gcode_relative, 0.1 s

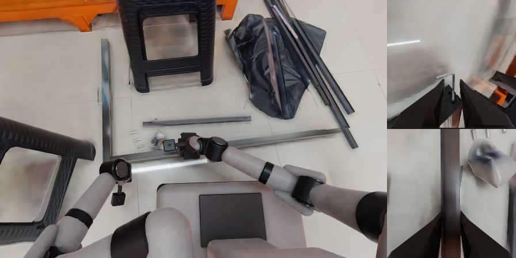R 333 151 38, -4 44 -90, 100 9 0, 28. L 247 431 39, 3 61 -79, -6 79 61, 28. Camera 148 147 929, 30 -6 -95, -5 -100 5

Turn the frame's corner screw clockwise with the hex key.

T1 G91 G1 X0.0 Y0.0 Z0.0 A0.0 B0.0 C0.0 S0.0
T2 G91 G1 X1.3 Y-0.9 Z0.6 A-6.2 B-0.1 C0.2 S28.6
